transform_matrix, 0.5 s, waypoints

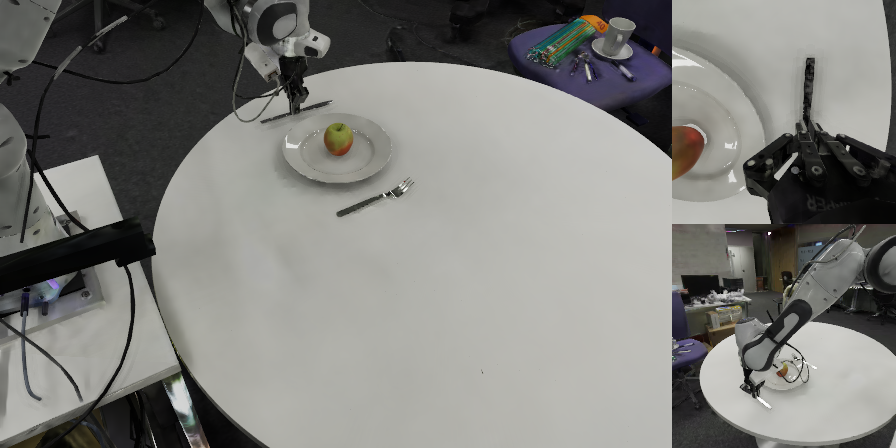R 630 266 24, -1 -1 -100, 0 100 -1, 9. Camera 171 -817 852, 32 60 -73, 88 -47 0
matrix: -1.000 -0.005 -0.009 0.630 -0.005 1.000 -0.013 0.266 0.009 -0.013 -1.000 0.024; gripper: 0.009

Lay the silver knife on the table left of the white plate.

matrix: -1.000 -0.003 -0.001 0.633 -0.003 1.000 0.000 0.271 0.001 0.000 -1.000 0.013; gripper: 0.028
